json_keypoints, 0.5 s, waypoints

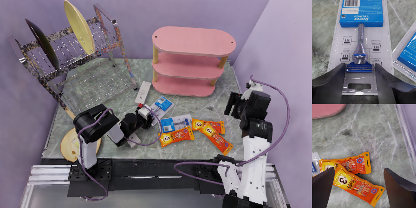R 229 -367 245, 78 -20 -59, -26 -97 0, 74. L 304 22 27, 72 -64 -27, -67 -75 0, 45. Camera -172 13 941, 52 -2 -85, -1 -100 2
{"right": {"points": [134.7, -342.1, 315.4, 240.7, -321.2, 245.2, 216.7, -412.0, 244.7]}, "left": {"points": [217.6, 98.9, 59.6, 282.3, -2.2, 27.4, 325.6, 46.4, 27.5]}}

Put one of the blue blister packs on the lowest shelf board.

{"right": {"points": [134.7, -342.1, 315.4, 240.9, -320.5, 245.2, 216.5, -412.7, 244.7]}, "left": {"points": [172.6, 77.8, 116.8, 256.5, -6.2, 87.9, 282.1, 32.3, 87.2]}}
